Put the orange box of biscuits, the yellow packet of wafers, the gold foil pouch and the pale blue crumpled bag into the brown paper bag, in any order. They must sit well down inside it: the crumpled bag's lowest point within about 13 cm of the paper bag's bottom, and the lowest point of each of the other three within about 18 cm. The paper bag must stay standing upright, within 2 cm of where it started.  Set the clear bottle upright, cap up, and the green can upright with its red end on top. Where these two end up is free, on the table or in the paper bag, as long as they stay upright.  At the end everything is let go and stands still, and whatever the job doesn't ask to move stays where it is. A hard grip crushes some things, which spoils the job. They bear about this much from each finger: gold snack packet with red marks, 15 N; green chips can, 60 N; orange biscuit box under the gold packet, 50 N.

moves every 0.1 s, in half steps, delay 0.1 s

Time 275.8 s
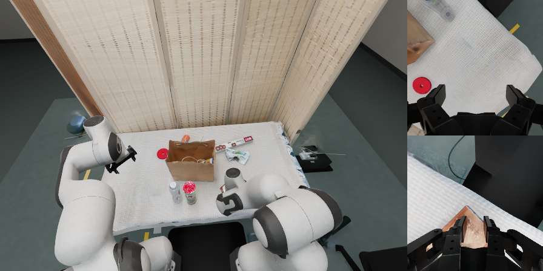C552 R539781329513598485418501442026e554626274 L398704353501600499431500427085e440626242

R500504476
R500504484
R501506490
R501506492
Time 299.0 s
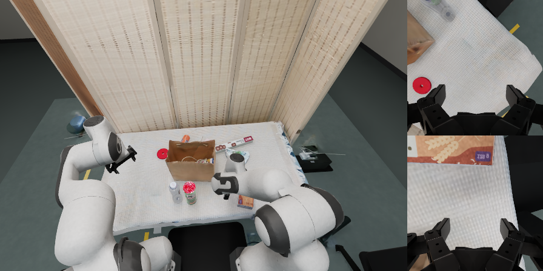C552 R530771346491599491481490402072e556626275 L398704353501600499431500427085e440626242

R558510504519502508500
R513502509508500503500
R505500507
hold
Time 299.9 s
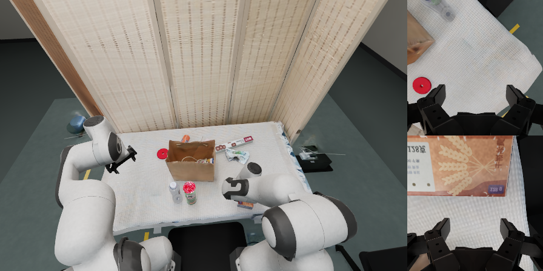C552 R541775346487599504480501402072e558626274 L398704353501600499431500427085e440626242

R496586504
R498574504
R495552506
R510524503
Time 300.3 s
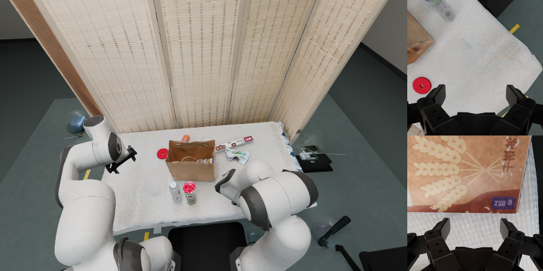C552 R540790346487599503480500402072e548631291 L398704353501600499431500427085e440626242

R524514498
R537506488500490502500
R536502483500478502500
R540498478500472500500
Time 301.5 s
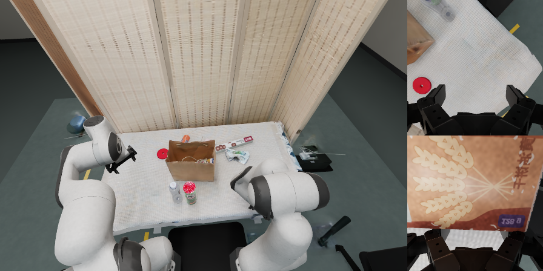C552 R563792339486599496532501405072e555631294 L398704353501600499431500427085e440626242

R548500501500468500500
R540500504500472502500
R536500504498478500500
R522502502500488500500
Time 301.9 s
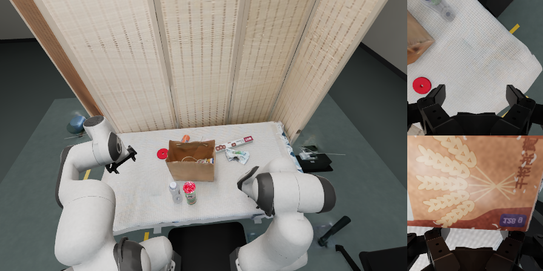C552 R572792339487599494552501415072e559631294 L398704353501600499431500427085e440626242

R508502501
hold
hold
hold
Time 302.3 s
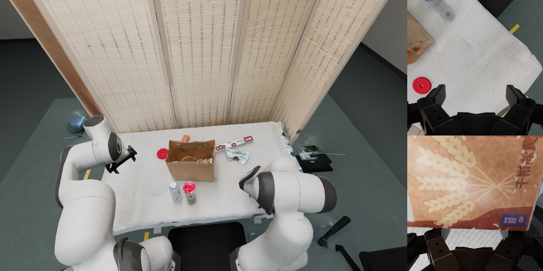C552 R574792339488599493555501417072e560631294 L398704353501600499431500427085e440626242

hold
R487492491
R472482481
R458470476498504500500
R458464480498506500500
R473456513494524497500
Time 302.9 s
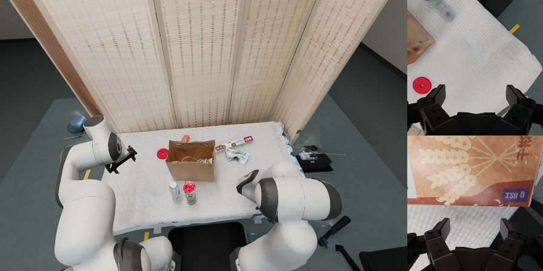C552 R567788335487599492553500415072e560629287 L398704353501600499431500427085e440626242

R484450545493542493500
R490440583489564489500
R488436599485578486500
R492444606486588481500
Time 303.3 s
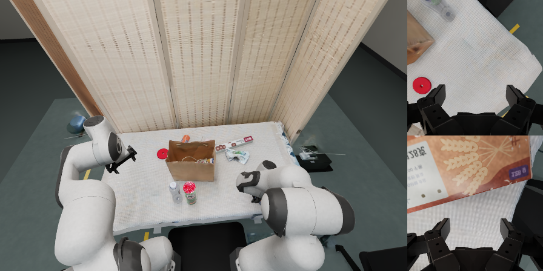C552 R564778347489599492520494402072e561627281 L398704353501600499431500427085e440626242

R495452608486592477500
R502474603489596473500
R504486605491598471500
R508500597495592469500
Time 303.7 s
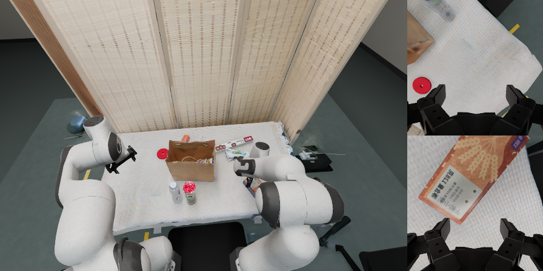C552 R563771367497599489459488410072e558629288 L398704353501600499431500427085e440626242

R513512590497586468500
R512514561501560474500
R511508535500534484500
R507500507501516494500
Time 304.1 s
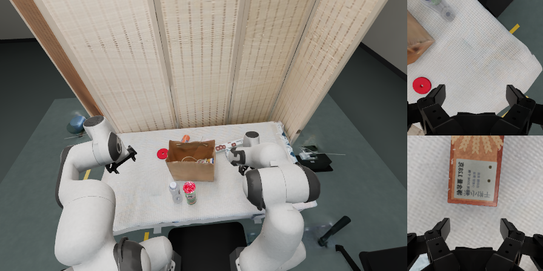C552 R564773383509599486418499443072e553635301 L398704353501600499431500427085e440626242

R508496501
R504498500
hold
R504498500
R504498500
R504498500
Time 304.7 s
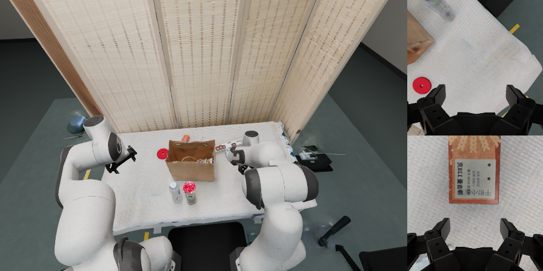C552 R565773383510599486416501446072e552635302 L398704353501600499431500427085e440626242

hold
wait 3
R500520498
R500540498
R500574500
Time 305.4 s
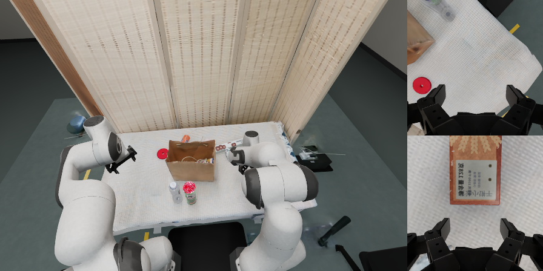C552 R565775383510598486416501446072e552637303 L398704353501600499431500427085e440626242

R498592504
R498574504
R498550504
R505518490
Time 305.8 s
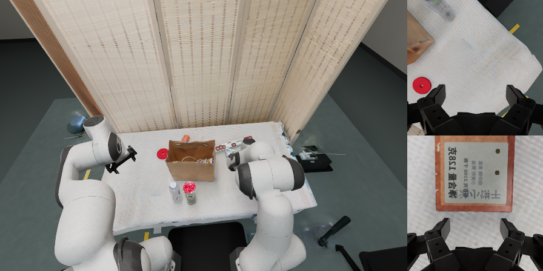C552 R565790383511598485416501446072e549643312 L398704353501600499431500427085e440626242

R514510477
R524508458502498502500
R527500448502494502500
R530498441500492500500
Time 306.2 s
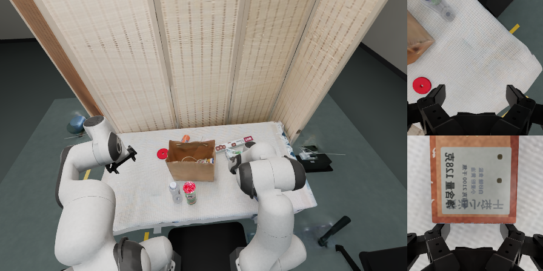C552 R568793377510598486416501445072e551643312 L398704353501600499431500427085e440626242

R532498443500492500500
R532500445502494500500
R534500443502494500500
R529498449500494500500
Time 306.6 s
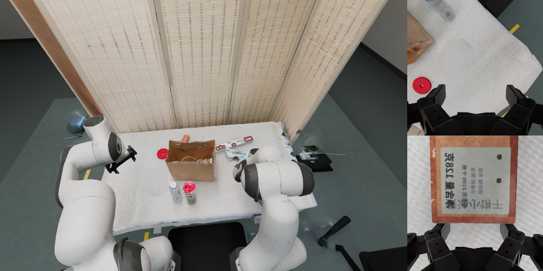C552 R575792366511598486419501441072e553639307 L398704353501600499431500427085e440626242

R524500458500494500500
R512500481
R505500492
hold
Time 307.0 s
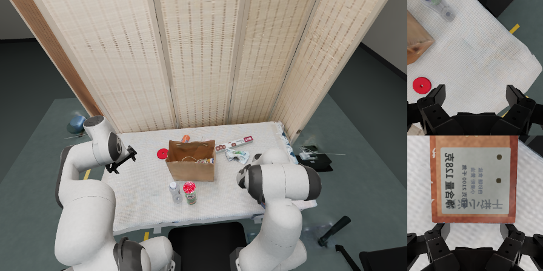C552 R579792359512598487421501439072e555637304 L398704353501600499431500427085e440626242

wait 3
R489488513
R477478528
R461462550
R454454560
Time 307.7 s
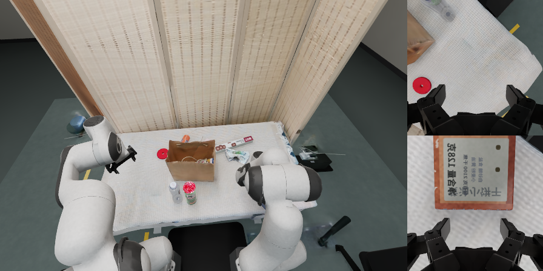C552 R576789363511599487421501439072e555636302 L398704353501600499431500427085e440626242

R479450532499498510508
R506452501500494518508
R551438457500490536506
R564422440501484546500
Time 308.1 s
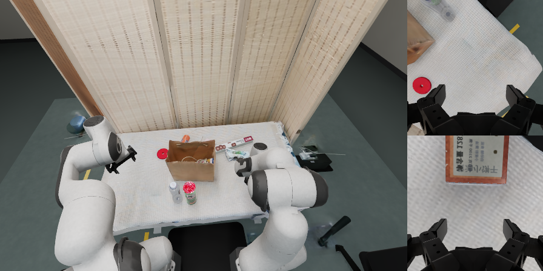C552 R573779368503599487424494436080e558633296 L398704353501600499431500427085e440626242

R571410429506486557500
R576412427509488555500
R578430419513496556500
R583438416515504556500
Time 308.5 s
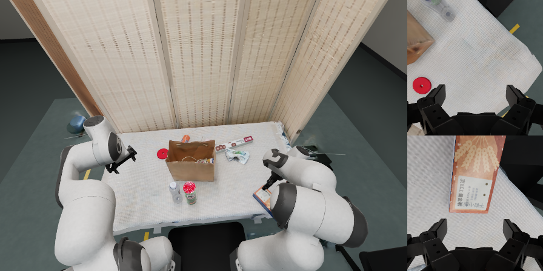C552 R591759350463592491438468428080e569627277 L398704353501600499431500427085e440626242

R585460410517522554500
R586476406513536552500
R573512415506552545500
R564532422498562542500
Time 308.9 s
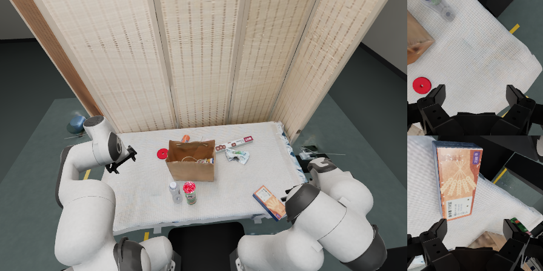C552 R606753333434575510437453438080e576627274 L398704353501600499431500427085e440626242

R544550440492564537500
R533552449488566535500
R524556462485564535500
R515554467484562537500
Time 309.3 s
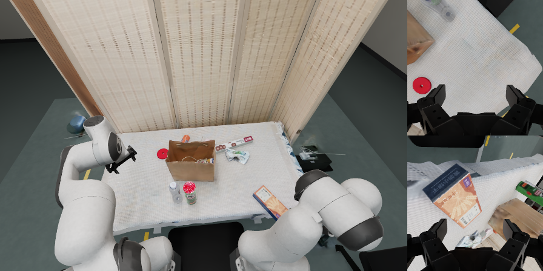C552 R616762319428557539432431476080e587634286 L398704353501600499431500427085e440626242

R511556471484558541500
R511554473484558543500
R508554477487554547500
R508552479489550547500
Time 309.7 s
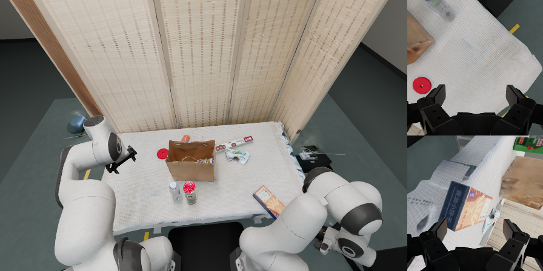C552 R617773312435542563455412512080e601645295 L398704353501600499431500427085e440626242

R508540485492532537500
R507526493496520524500
R508508505497508510500
R504504502
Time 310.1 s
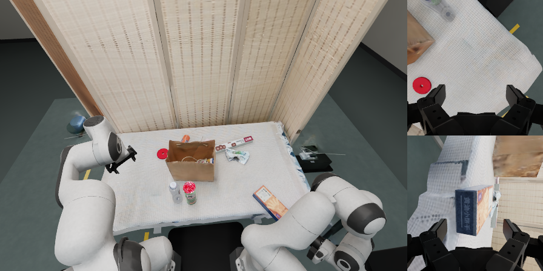C552 R618780309441530575481405524080e613656297 L398704353501600499431500427085e440626242

R500504500
hold
hold
hold
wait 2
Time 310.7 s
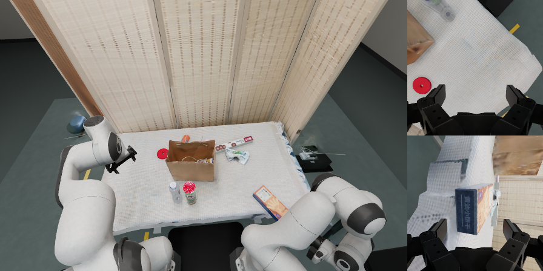C552 R618780309442530575481405524080e614658297 L398704353501600499431500427085e440626242

hold
R495512508509500507500
R490524515517500514500
R482540524524498518500
R477544532524498518500
R474524542515500512500
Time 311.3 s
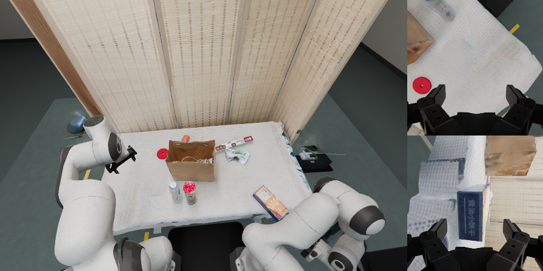C552 R615786313439515578491401512080e620667298 L398704353501600499431500427085e440626242

R474510540506500505500
R477496534
R477498532
R488504517498500500460
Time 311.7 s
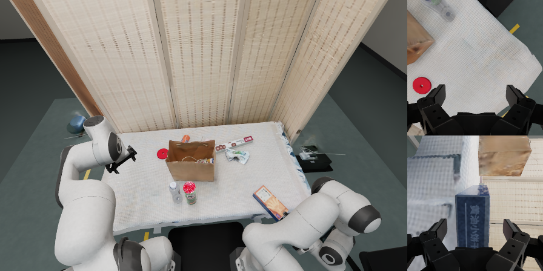C552 R609788321438509578494400507080e622672300 L398704353501600499431500427085e440626242

R498500504500500500460
R506496499500502500460
R504496498500502500460
R500498498500500500460
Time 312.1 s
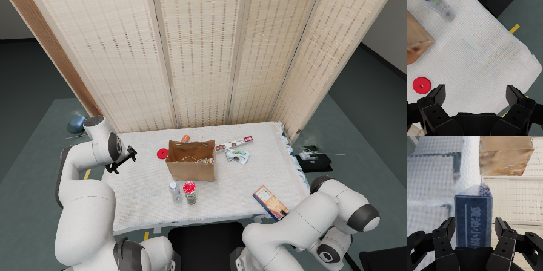C552 R608788322439510578494400508049e621671301 L398704353501600499431500427085e440626242

R500498500500500500460
R500500498500500500460
R500498500500500500461
R500500500500500500461
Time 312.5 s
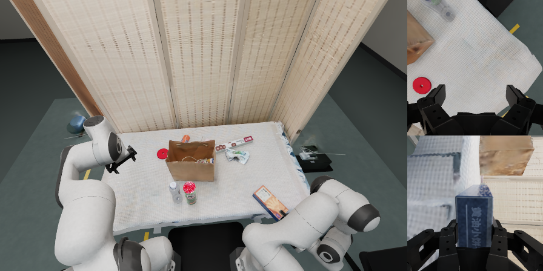C552 R608788322439510578494400508039e621671301 L398704353501600499431500427085e440626242

R500500500500500500461
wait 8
R500484500
R500468500
R500454500
R500454500
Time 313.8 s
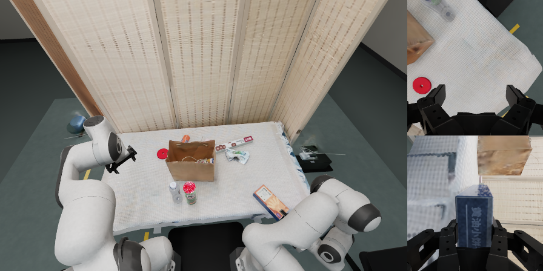C552 R609783322439510578494400508039e619667300 L398704353501600499431500427085e440626242

R498476498
R496494498
R498504500
hold
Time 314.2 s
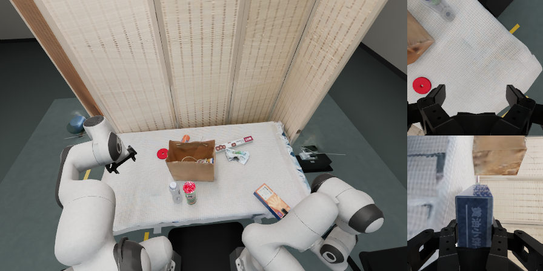C552 R608780322439510578494401508039e617663299 L398704353501600499431500427085e440626242

hold
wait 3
R500480502498498500490
R498462504496498500490
R482432524475482493490
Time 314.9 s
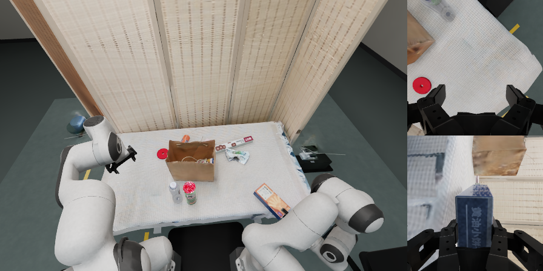C552 R609778322438510578494401508039e614660298 L398704353501600499431500427085e440626242

R466418541457470488490
R451400567443454484490
R447394569441452488490
R448398559443450488490
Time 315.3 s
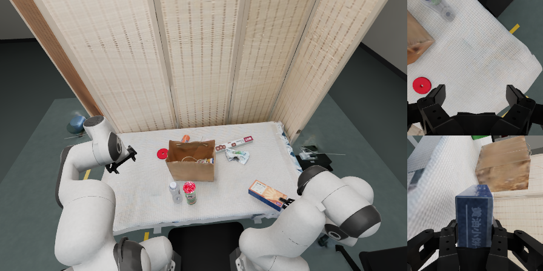C552 R601761332424536553481408535039e591637291 L398704353501600499431500427085e440626242

R446394559449452491490
R442394561457454492490
R440394562465458492490
R438394558473462491490
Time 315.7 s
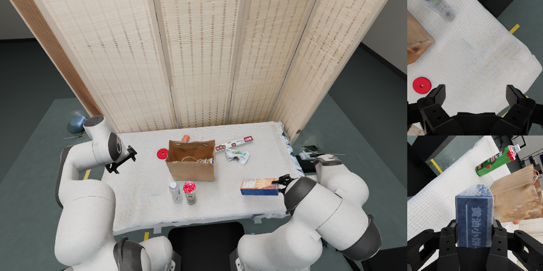C552 R589739345416553509459426554039e575628278 L398704353501600499431500427085e440626242

R436392556479462492490
R430394557485466490490
R428398559489468489490
R422404559497470486490
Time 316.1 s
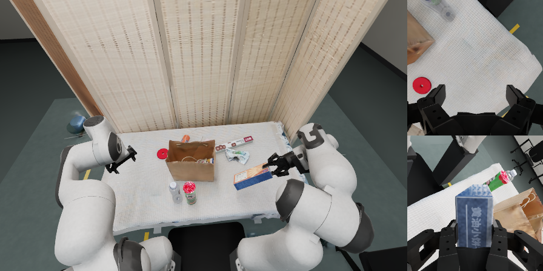C552 R574717358421558479440437550039e570627279 L398704353501600499431500427085e440626242

R418404558503470486490
R412410558512470481490
R410414555516470479490
R402422557525472472490
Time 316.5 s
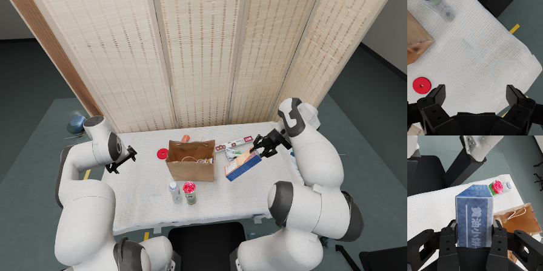C552 R556698370435568466424443531039e566627281 L398704353501600499431500427085e440626242

R398428558529472471490
R392442558538470464490
R388450557542468460490
R382462555547468454490
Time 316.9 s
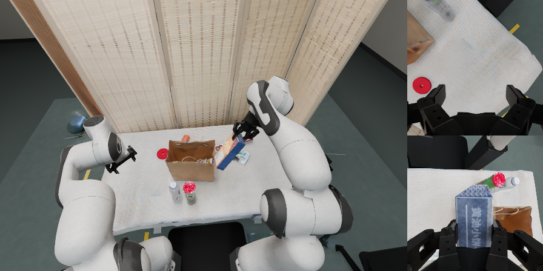C552 R530682383465591477407463495039e559627280 L398704353501600499431500427085e440626242

R378468550547468452490
R373478544538474460490
R368484535527482469490
R369490527514490483490
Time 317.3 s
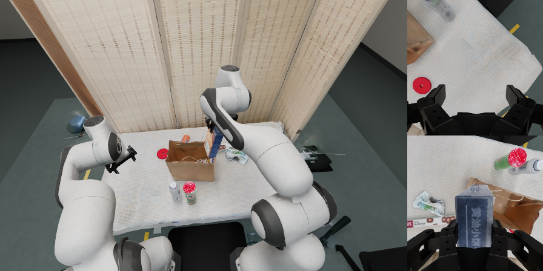C552 R506677390493600498404493471039e552627280 L398704353501600499431500427085e440626242

R365488523509494491490
R362490512
R360492512
R381512508
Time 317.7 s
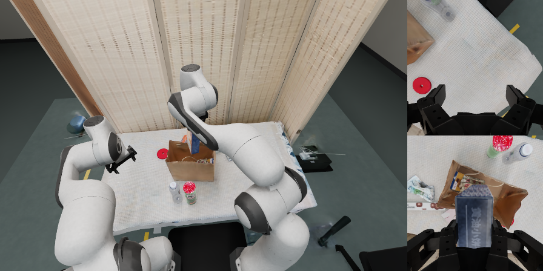C552 R473676394499600503406500467039e540633292 L398704353501600499431500427085e440626242

R409528509
R453566507
R475590506
R496614502
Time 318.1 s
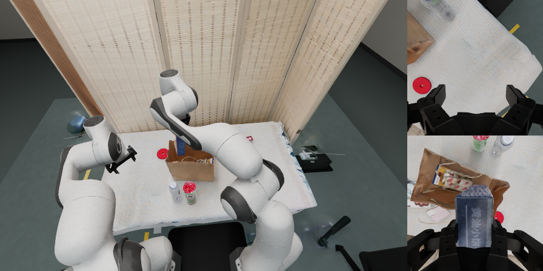C552 R461685395499600502405500467039e533638299 L398704353501600499431500427085e440626242

R500616500
R500612498
R500614500
R500614500
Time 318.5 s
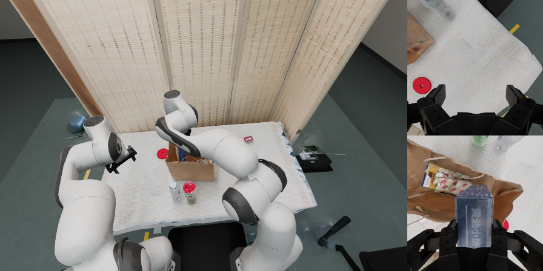C552 R460709395500600502405500467039e534638298 L398704353501600499431500427085e440626242

R498614502
R498612502
R498612504
R500590504e475518512
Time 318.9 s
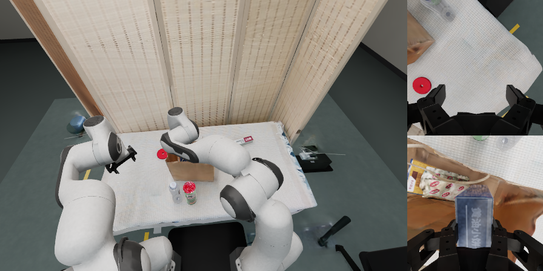C552 R460733394499600502405500467039e532640300 L398704353501600499431500427085e440626242

R500568504e473516505
R496538500
R496530498
R500518502
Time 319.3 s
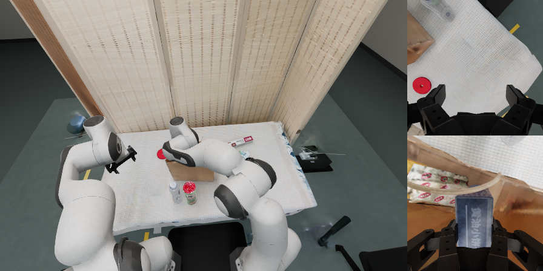C552 R460747394500600503405501467039e529643302 L398704353501600499431500427085e440626242

R498506502
hold
hold
R498498500500500500530
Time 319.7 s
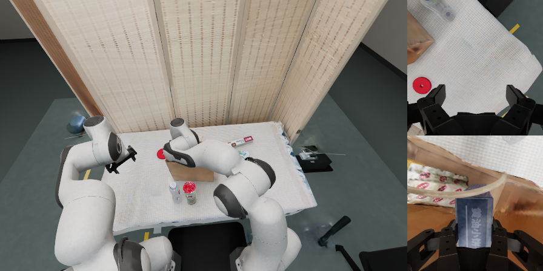C552 R461748395499600503405500468039e528643303 L398704353501600499431500427085e440626242

R498498500500500500530
R500500500500500500530
R500500500500500500522
R502502500500500500513
